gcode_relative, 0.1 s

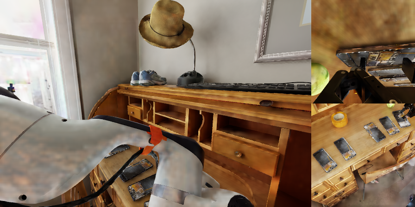R 585 -457 195, 45 57 -68, -78 63 1, 58. Camera 232 -642 638, 78 60 -19, 61 -79 0

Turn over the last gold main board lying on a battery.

G91 G1 X-0.2 Y-0.1 Z-0.9
